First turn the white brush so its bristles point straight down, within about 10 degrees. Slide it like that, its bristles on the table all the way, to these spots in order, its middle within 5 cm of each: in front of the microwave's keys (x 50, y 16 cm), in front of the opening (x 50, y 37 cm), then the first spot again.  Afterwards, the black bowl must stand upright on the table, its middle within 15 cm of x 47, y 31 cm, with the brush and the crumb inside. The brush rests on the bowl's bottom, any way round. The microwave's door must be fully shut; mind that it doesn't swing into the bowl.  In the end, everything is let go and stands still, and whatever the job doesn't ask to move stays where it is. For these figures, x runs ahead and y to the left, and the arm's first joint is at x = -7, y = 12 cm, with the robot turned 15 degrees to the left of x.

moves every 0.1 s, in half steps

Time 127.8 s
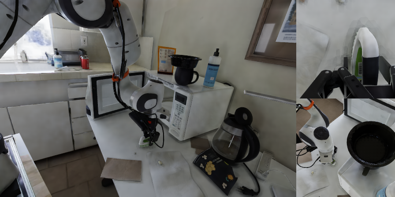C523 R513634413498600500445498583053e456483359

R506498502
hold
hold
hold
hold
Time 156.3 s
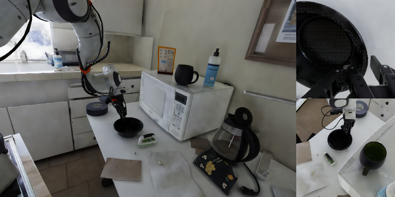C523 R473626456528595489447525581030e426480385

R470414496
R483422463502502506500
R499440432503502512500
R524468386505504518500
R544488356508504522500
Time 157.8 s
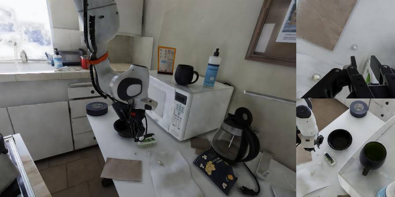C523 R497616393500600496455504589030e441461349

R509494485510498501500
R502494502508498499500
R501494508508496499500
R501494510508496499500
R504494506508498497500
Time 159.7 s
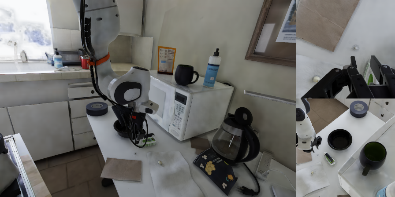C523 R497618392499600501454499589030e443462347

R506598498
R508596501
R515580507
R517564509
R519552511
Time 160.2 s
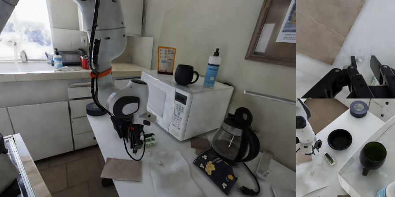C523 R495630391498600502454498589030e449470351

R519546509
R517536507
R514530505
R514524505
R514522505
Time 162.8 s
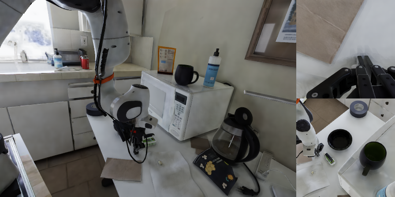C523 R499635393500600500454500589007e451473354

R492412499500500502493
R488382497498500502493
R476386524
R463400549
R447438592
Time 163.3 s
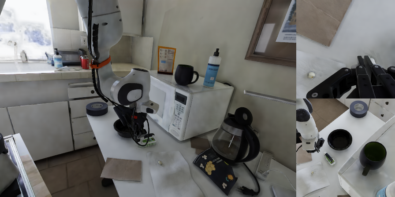C523 R498618398502600500453501588007e443464351

R437470623500502506493
R434494645498502506493
R441504657498502506493
R456524644498504506493
R467544627498504506493
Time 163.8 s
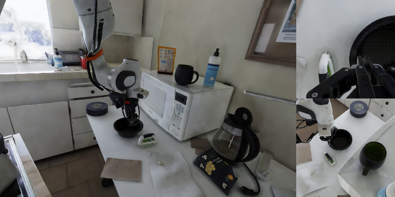C523 R486613423502600500453501588007e438464359

R484578583498504506493
R497604548498504506493
R508606524
R513596515
R513578515
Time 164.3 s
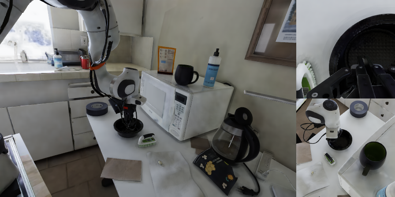C523 R484627429499600499454500589007e442473367

R511562517
R509542517
R509530515
R509520515
R507516514
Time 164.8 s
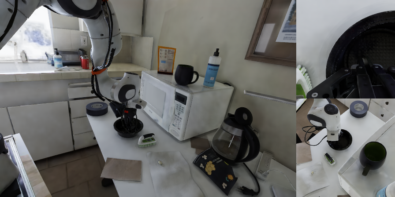C523 R484631430499600499454500589007e444477369

R507516512
R505516510
R505516510
R503512508
R502508504
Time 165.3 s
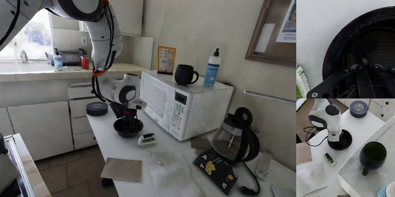C523 R485633431499600500454500589007e444479371

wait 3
R498496500
R498496498
R498496498
R498496498
R498496498
R498496498
R498496498
R498496498500500500515
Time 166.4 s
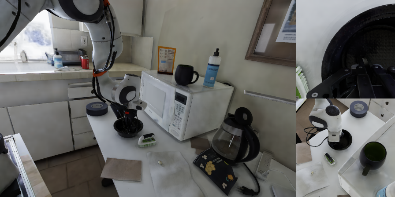C523 R485634431499600500454500589007e444479371

R498496498500500500515
R498496498500500500514
R498496498500500500506
R498496498
R498498498
R496498498
R496500496
R496500496
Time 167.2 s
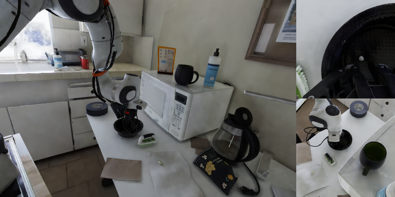C523 R486633431499600500454500589022e444479371

R496500498
hold
R500474500
R500450500
R504408496
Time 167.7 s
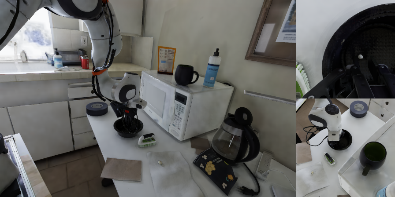C523 R486630432500600500455500589022e443477369

R501376492
R528382468
R554398446
R588442417498494504500
R611478402498494504500
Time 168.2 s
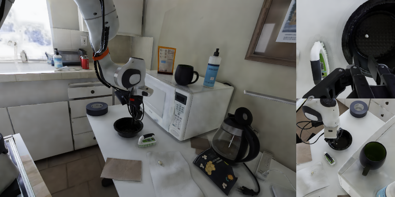C523 R495612426501600500456500590022e439466361

R611502406498494506500
R606512418498494506500
R584512448498494504500
R566514473500494504500
R542516493500494504500
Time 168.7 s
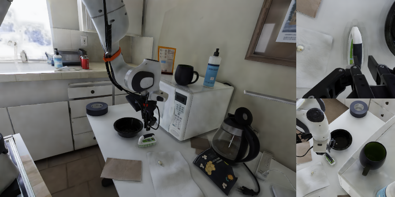C523 R511611411501600500456501590022e444466354

R524516504500494506500
R519516507498494506500
R517514507498496504500
R517514507500496504500
R517514507500496504500
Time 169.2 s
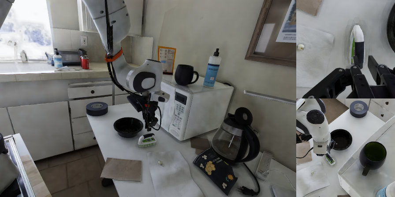C523 R512611411501600500456501590022e445467354

R515514507
R510510505
R506506504
hold
hold
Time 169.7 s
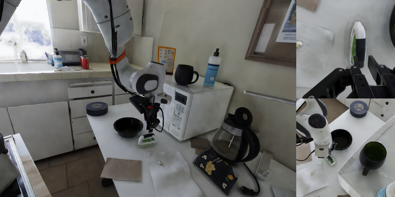C523 R514613412499600500454500589022e447470355

R498496500
R496496500
R498496498
R498496498
R498496496
R498496496
R498496496
R498496496
R498514496500502500518
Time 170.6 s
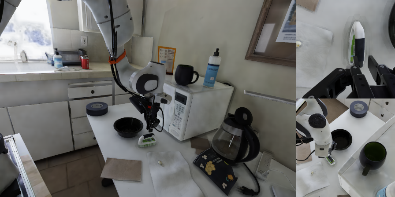C523 R513613412499600500454499589023e447470355

R496532496500504500518
R496548496498504500516
R498562496500504498507
R502564500
R508560505
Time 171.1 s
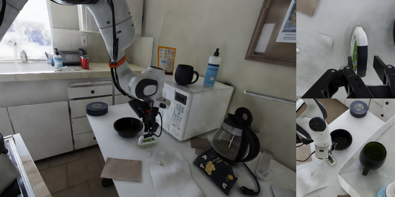C523 R512619411497600500455499589040e449472356

R511544507
R513530509
R515518511500502494500
R515514511500502494500
R515512511500502494500
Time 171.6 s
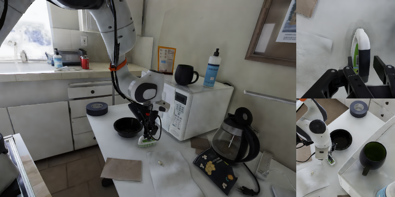C523 R512622411497600500455499589040e451474357

R513514509
R511514509
R506512506
R504508504
R504502500
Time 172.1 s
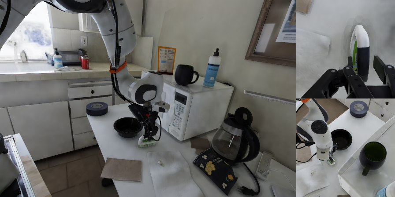C523 R513624412499600500456500590040e451476358

R504498498
R502496498
R500496498
R498498498
R496498498
R496498498
R496498498
R496498498
R496498498
R496498498500500500460
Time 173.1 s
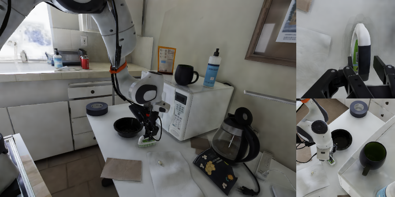C523 R513624412499600500456500590039e451476358

R496498498500500500460
R496498498500500500462
R496498498500500500472
R496498498500500500480
R496498498500500500480
R496498498500500500480
R496498498
R496498498
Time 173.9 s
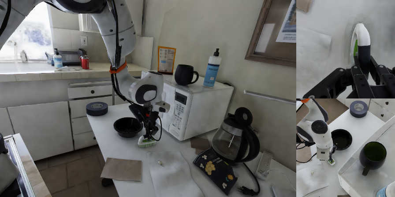C523 R513624412500600500456500590020e451476358

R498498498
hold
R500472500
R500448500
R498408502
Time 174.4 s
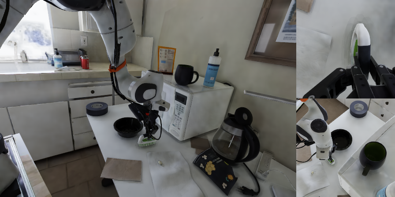C523 R513622412500600500456500590020e449474358

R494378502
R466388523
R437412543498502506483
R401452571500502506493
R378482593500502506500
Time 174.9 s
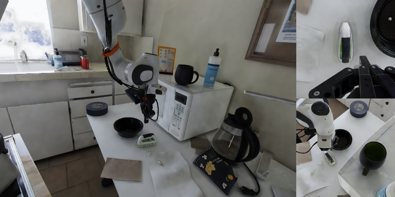C523 R506605420502600500455501589000e441465355

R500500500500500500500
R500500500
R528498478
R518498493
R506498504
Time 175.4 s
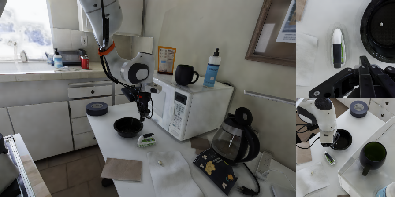C523 R503605421502600499457502590000e439464357

R504498504
R504498504
R517508491502496502540
R530520478502498504540
R549538460502500506537
R562554447502502506528
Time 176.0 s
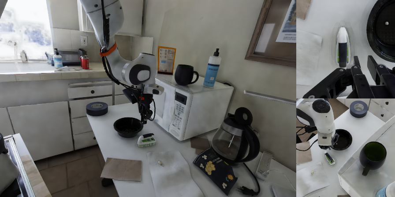C523 R506606417501600499456501590024e440465356

R559574458504502506520
R550586474504502506511
R536586495504500504500
R525582510
R519570517
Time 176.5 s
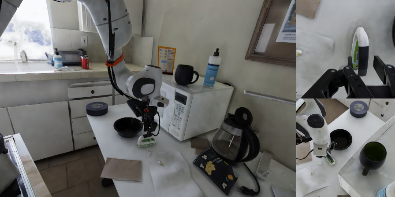C523 R511618410500600500457500590040e447470356

R519562517
R519544515
R521530515
R521520513
R519516511
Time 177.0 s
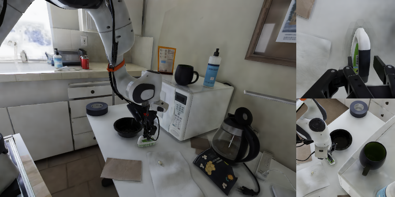C523 R511623411499600501458499591040e450474358

R519514511
R517516509
R515516509
R508514505
R504508504
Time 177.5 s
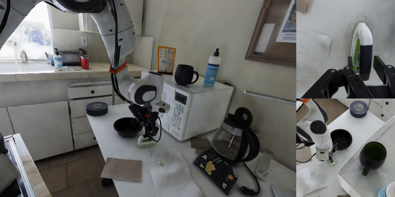C523 R513625412500600501457499590040e451476359

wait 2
R496494498
R496494498
R496496496
R496496496
R496496496
R496496496
R496494496
R498494496
R498494498
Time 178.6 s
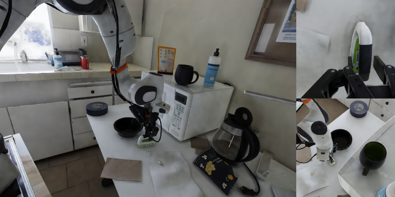C523 R514625412499600501457499590040e451477359

R498494498
R498496498
R498498498
R496500498
R496500498
R496502498
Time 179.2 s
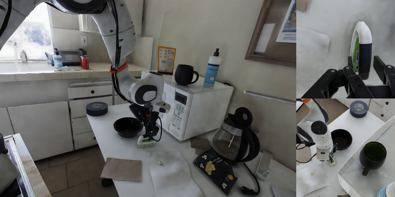C523 R514625412499600501457499590040e451476359

R496500498500500502460
R498500498500500500460
R498500500500500500462
R500500500500500500472
R500500500500500500479
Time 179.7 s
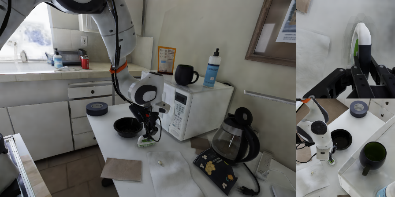C523 R513625412499600501457499590020e450476359

R500500500500500500480
R500500500500500500480
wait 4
R500474500
R500450500
R498410502
R494380504
R468392526
R439416549
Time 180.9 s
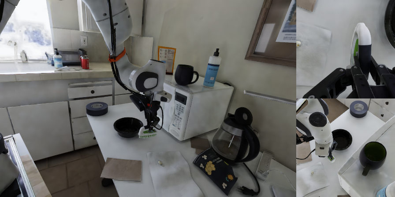C523 R513610414499600501457499590020e445468357

R405456577
R385484597
R377500607
R380504611
R406520591
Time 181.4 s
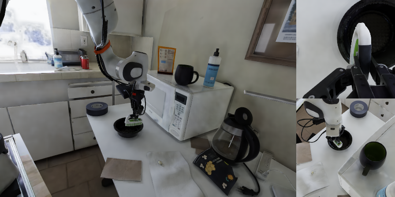C523 R491606433498600500455499589020e436465362

R433534571
R469564540
R498592522
R515594513502504496490
R523586510502504496490
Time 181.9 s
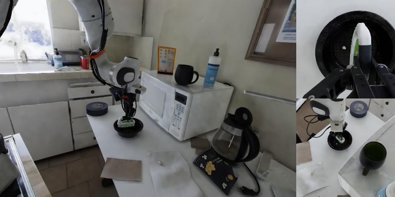C523 R481615437496600500456499590020e435468367

R523568516502504494490
R524554522504502494490
R524538526504502494490
R522526524502502494490
R522520524502502494490
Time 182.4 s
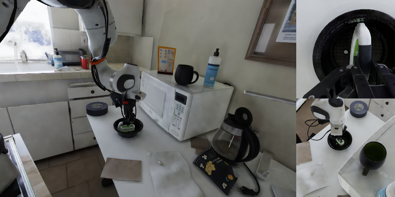C523 R482621437496600500456499590020e438472370

R522516522502502494490
R520516521
R520516521
R517516517
R511512513
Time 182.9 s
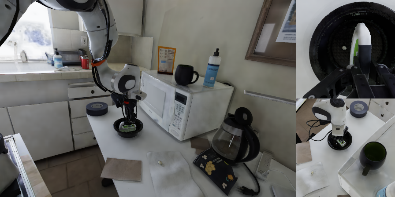C523 R484623439499600500457499590020e439474371

R507508508
R504502504
hold
R498496498
R498496496
